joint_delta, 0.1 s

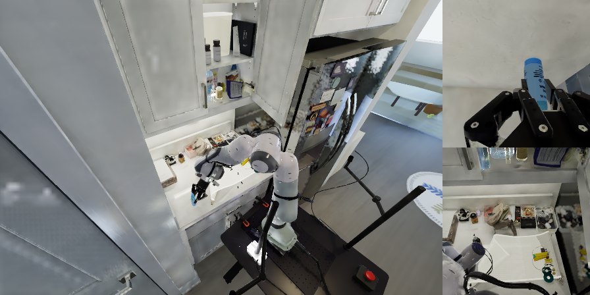R joints 37 13 -14 -136 76 137 -134, 443 305 50, -3 67 -74, -100 -4 0, 30. Camera -170 600 1099, 56 -49 -66, -66 -75 0

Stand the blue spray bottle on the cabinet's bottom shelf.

R501454492484456494542470
